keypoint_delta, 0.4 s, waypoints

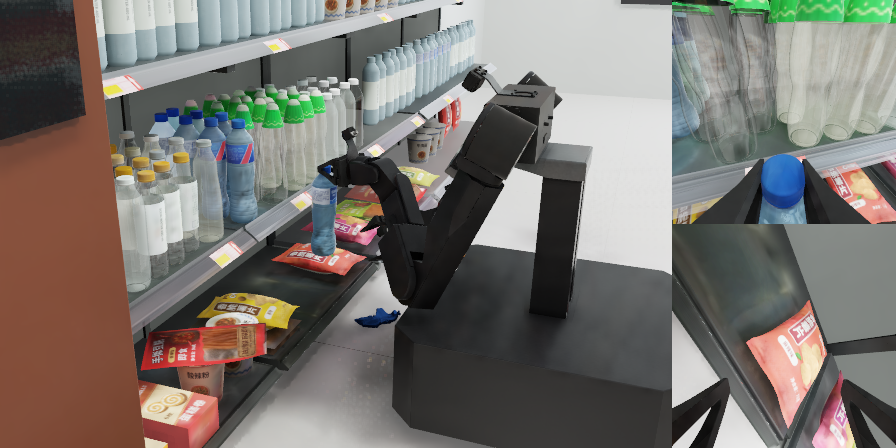R 94 815 2053, -86 46 23, -27 -79 56, 87. L -27 528 1857, -78 12 62, 62 -1 78, 28. Camera 950, 0 34 94, 100 0 0

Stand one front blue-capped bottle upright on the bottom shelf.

R526495533501502497505501512 L510606548509501500539500549
